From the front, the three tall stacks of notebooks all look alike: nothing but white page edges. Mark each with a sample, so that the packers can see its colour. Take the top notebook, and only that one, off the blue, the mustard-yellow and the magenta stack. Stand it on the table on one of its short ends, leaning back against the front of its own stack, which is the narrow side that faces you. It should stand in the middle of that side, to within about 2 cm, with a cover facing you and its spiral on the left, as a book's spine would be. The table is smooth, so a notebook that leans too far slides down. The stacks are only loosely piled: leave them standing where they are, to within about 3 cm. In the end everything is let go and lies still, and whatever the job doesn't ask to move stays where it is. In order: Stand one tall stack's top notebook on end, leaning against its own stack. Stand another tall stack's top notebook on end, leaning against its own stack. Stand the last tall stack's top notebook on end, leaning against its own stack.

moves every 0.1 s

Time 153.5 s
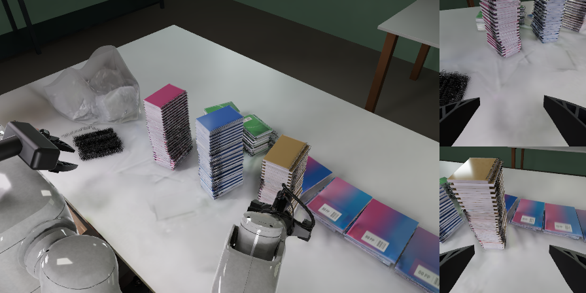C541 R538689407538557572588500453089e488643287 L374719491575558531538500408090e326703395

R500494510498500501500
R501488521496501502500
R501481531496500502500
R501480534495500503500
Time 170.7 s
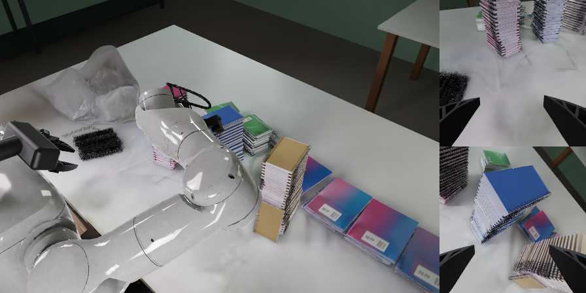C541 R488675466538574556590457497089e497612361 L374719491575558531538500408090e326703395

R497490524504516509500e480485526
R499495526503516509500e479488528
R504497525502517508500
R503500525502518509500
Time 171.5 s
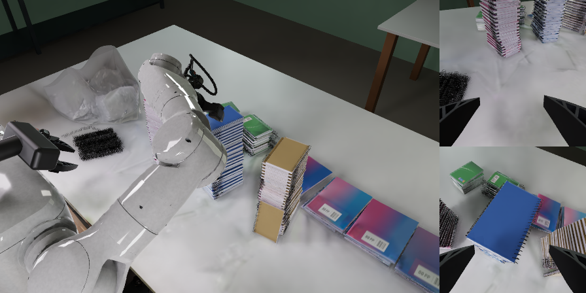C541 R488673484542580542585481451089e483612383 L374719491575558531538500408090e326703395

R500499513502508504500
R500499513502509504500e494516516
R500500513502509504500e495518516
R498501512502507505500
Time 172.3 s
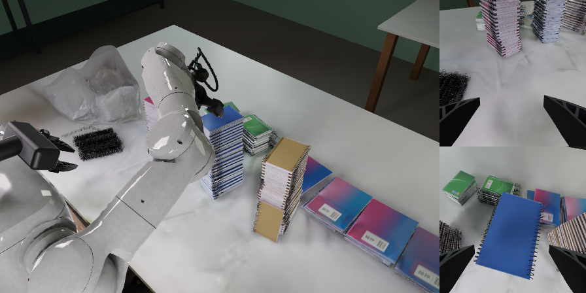C541 R489672491543582537576490436089e478618391 L374719491575558531538500408090e326703395

R499500507501505503500e495512510
R498501506501504503500
R499500504
R498501502
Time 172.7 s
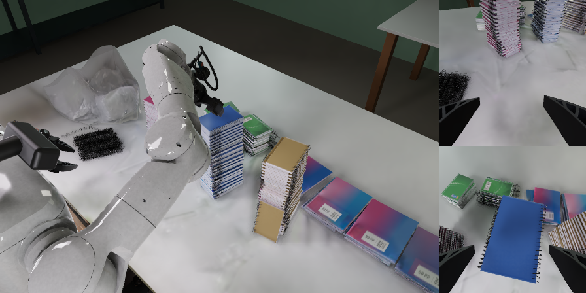C541 R489672493543583536573492432089e476621393 L374719491575558531538500408090e326703395

hold
hold
R503504502501504502500
R508507504502508502500
R511511506503510502500
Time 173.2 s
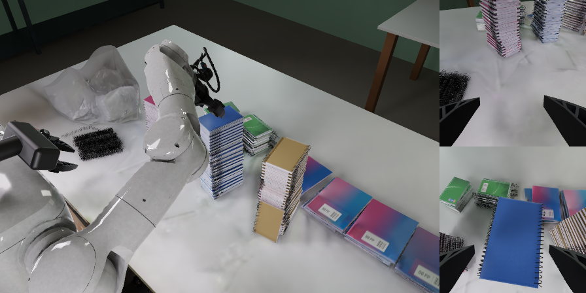C541 R491674494544583535568495427089e475623395 L374719491575558531538500408090e326703395

R511512506503510502500
R511511505502509502500
R507507504501506501500
R505506503501504501500e498511505
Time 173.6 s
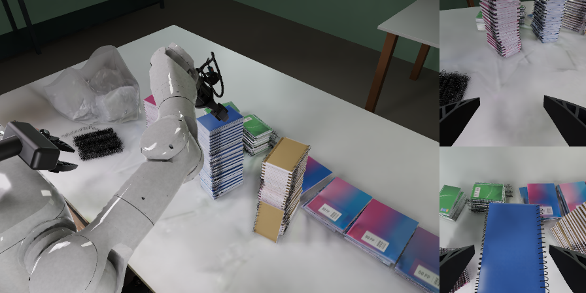C541 R494678496546583533560498420089e473626397 L374719491575558531538500408090e326703395

R504506502e500511503
R503507502501502502500
R504506502501503501500
R502504502
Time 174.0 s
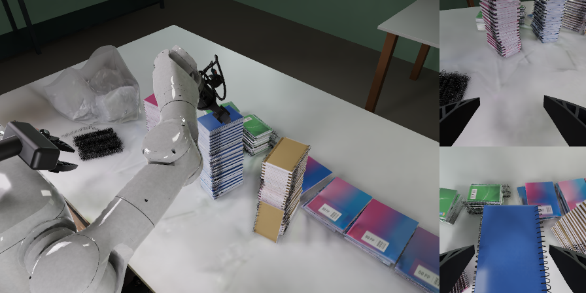C541 R496680497546583532557500418089e473629398 L374719491575558531538500408090e326703395

R500504502
R502505502
R502504501
R501503500
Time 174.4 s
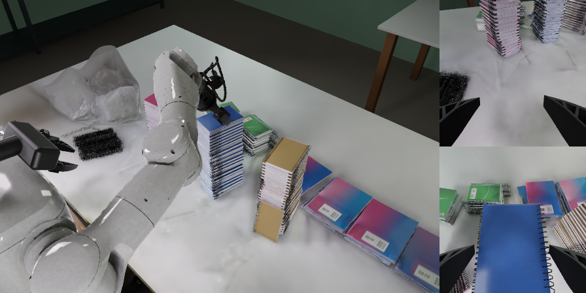C541 R496681497546583532557500418089e472630399 L374719491575558531538500408090e326703395

R500501500500500500495
R500501500500500500495
R500501500500500500494
R500501500500500500494
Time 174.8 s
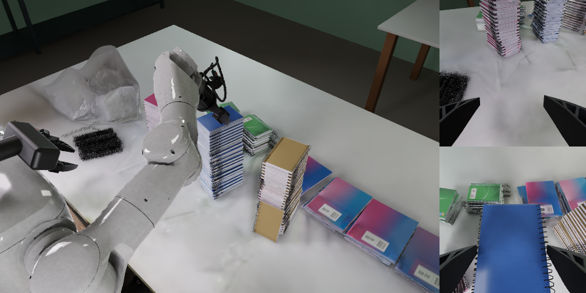C541 R496681497546583532557500418082e472630399 L374719491575558531538500408090e326703395

R500500500500500500494
R500500500500500500494
R500500500500500500494
R500500500500500500495
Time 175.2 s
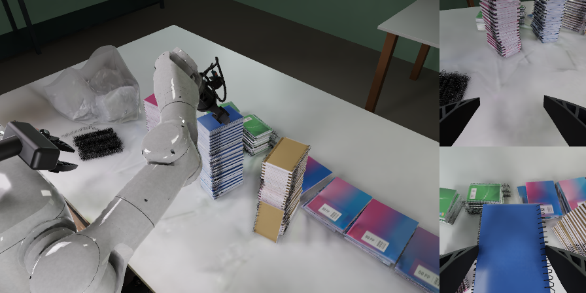C541 R496681497546583532557500418079e472630399 L374719491575558531538500408090e326703395

R500500500500500500495
R500500500500500500507
hold
hold
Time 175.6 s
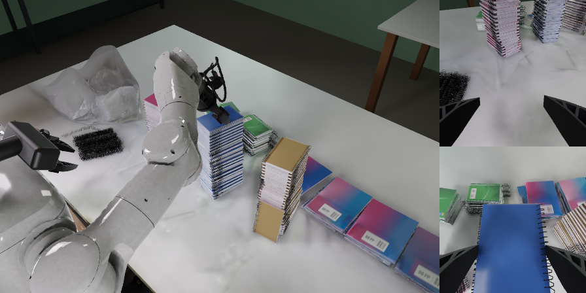C541 R496681497546583532557500418079e473630399 L374719491575558531538500408090e326703395

hold
R500496500
R500491500
R492484494500492498500
R482479489500485497500
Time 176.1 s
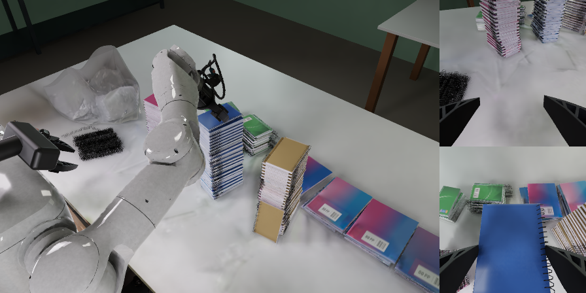C541 R494678496545583535562499422079e475627396 L374719491575558531538500408090e326703395

R478481485500481496500
R476485485500480495500
R476489484500480495500
R476489485500480495500
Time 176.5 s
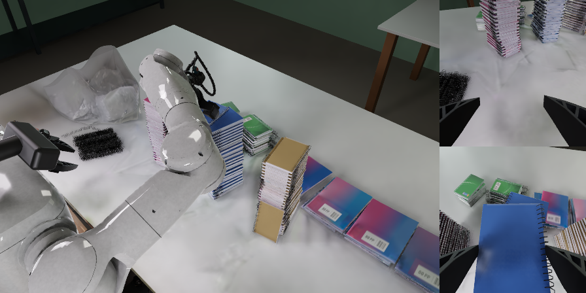C541 R485673490539580546581494442079e485622386 L374719491575558531538500408090e326703395

R479494486500481494500
R481498487500481493500
R483503488499481493500
R484505488499482493500
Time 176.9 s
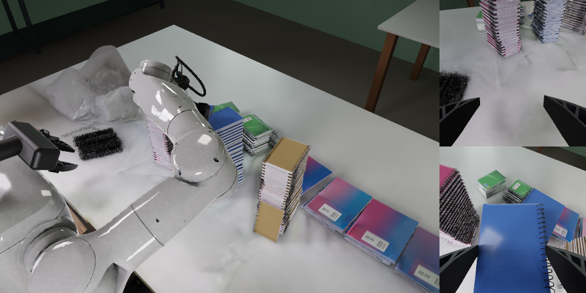C541 R477672485532577556593486466079e491620379 L374719491575558531538500408090e326703395

R484507488500482492500
R484507489500482492500
R484507488499482492500
R485507488500482492500
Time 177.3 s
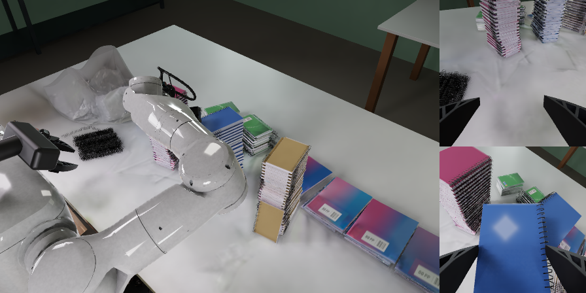C541 R470675481525573563596474492079e495621374 L374719491575558531538500408090e326703395

R484507488501482491500
R484508488500482491500
R486511490499482491500e503494490
R490513492499483490500e501491491
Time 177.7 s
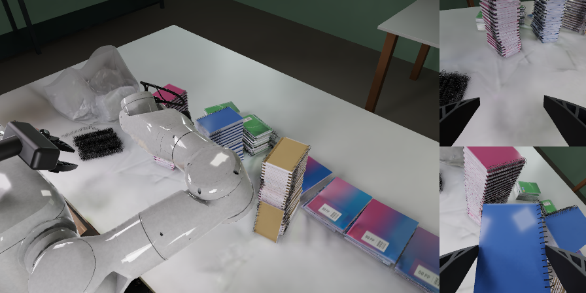C541 R464679477516570569591462517079e497621370 L374719491575558531538500408090e326703395

R497518495498485488500
R499523497496486488500
R501526498496486487500
R500526499496485487500e492488506
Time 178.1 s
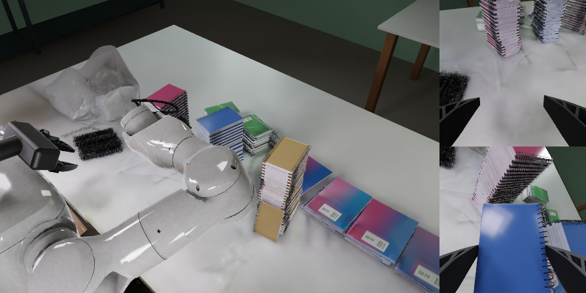C541 R463688476514570570577448537079e497620370 L374719491575558531538500408090e326703395

R500527499496485487500e489484507
R502524500496486486500
R502526499496486487500
R502524501497485487500
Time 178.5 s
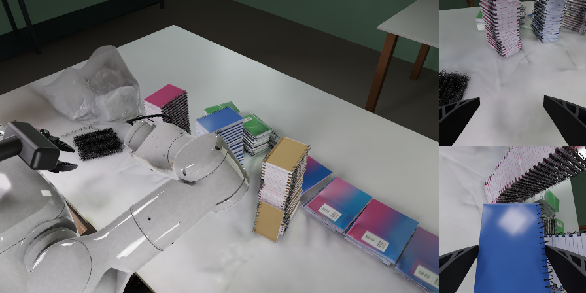C541 R462698476512572569556438555079e493616373 L374719491575558531538500408090e326703395

R502525501497486487500
R502524501497486487500
R501525500497485487500
R502524501497485487500
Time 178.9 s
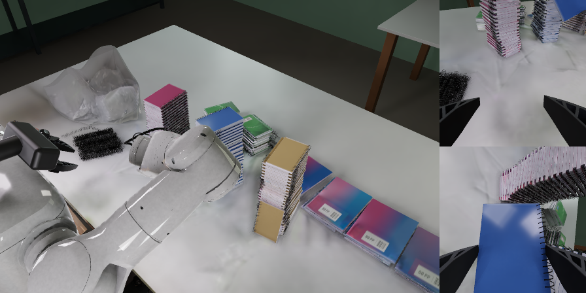C541 R463709476510573568530433567079e489615378 L374719491575558531538500408090e326703395

R504522502496487485500
R506519503496490484500
R505516504496491483500
R507514505495492482500
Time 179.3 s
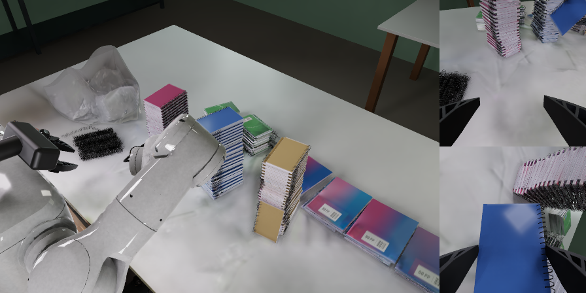C541 R464717476516574565504434575079e481614386 L374719491575558531538500408090e326703395

R507512506494493481500
R507512506493493481500
R506512506493492483500
R508512507492492483500
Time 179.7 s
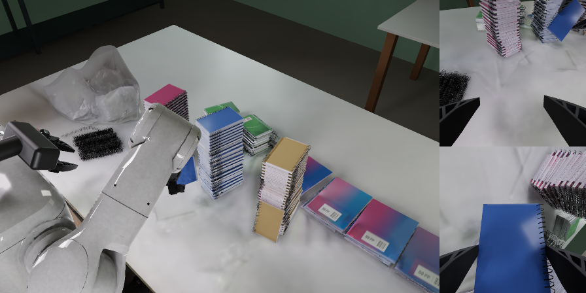C541 R467723478529575559481444581079e470614394 L374719491575558531538500408090e326703395

R508512506491493483500
R506512507491492484500e478510516
R505512507490492485500e484513513
R506512506490493487500
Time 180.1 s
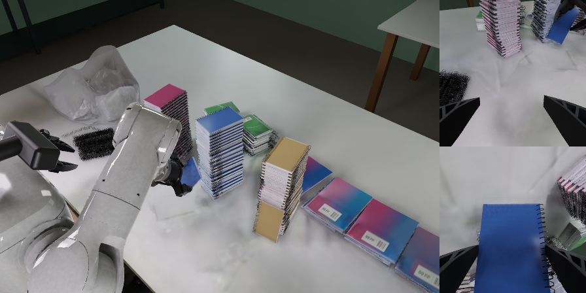C541 R470728479540576551461463585079e461617400 L374719491575558531538500408090e326703395

R502507505494495492500
R503505505495496493500
R503506504494496493500e502513504
R502506505494496493500e506514503
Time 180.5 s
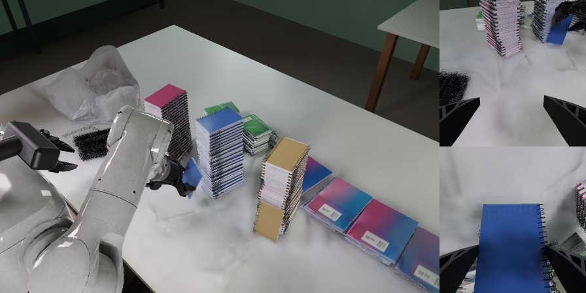C541 R472731480545576546452477585079e457621403 L374719491575558531538500408090e326703395

R501506504496497496500
R500504505496496496500
R502505503494497495500
R502505504494497495500e504513503
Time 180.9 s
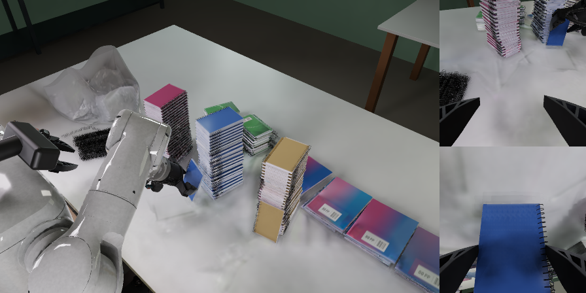C541 R473734481548577542447487584079e456624404 L374719491575558531538500408090e326703395

R501502504497497497500e513513500
R499501502
R498499502
R498500502
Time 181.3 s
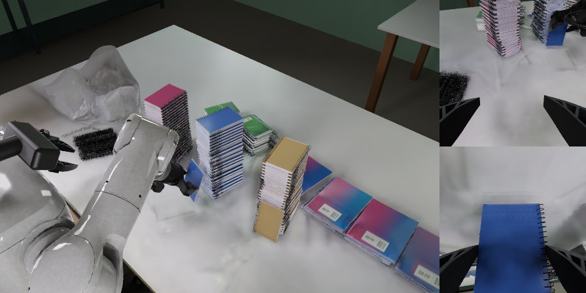C541 R473735481549577541446490583079e459627404 L374719491575558531538500408090e326703395

R498499502
R499499502
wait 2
R504502503499500498500
R508505506497499496500
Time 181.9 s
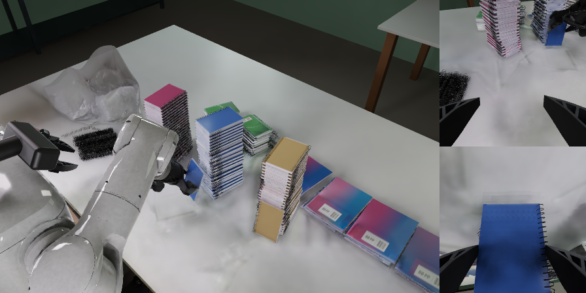C541 R474735482549577541445491583079e459628404 L374719491575558531538500408090e326703395

R510508506496498496500
R510507506497499497500e510518500
R508505504497500498500e514518499
R505506503498501500500
